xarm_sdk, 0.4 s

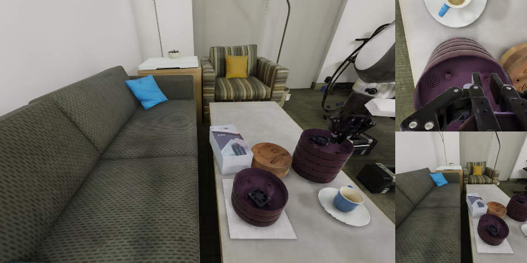R 609 -61 208, 4 7 -100, 25 96 8, 18. Camera 264 472 547, 82 -13 -55, -17 -98 -3
arm.set_servo_cartesian([609.1, -61.4, 208.1, 175.5, 1.1, 165.3])
arm.set_gripper_position(176)

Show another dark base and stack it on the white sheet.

arm.set_servo_cartesian([633.0, -125.0, 204.8, 175.8, -0.5, 168.1])
arm.set_gripper_position(179)
